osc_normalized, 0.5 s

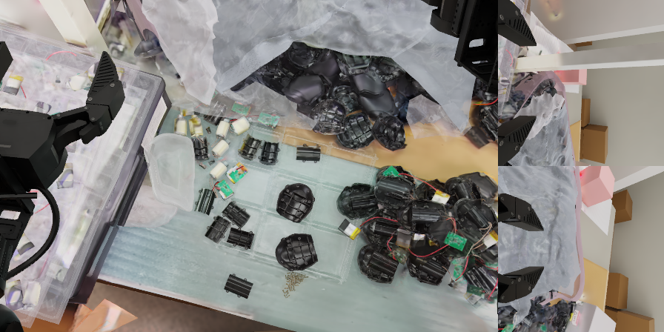R 597 -188 227, 79 12 -60, 11 -99 -5, 62. L 480 242 257, 95 -13 -29, -14 -99 -1, 108. Camera 175 44 750, 30 -1 -95, -4 -100 0

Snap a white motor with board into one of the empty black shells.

[-0.241, 0.273, -0.182, 0.013, 0.432, -0.168, 0.49, 0.000, 0.000, 0.000, 0.000, 0.000, 0.000, -1.00]
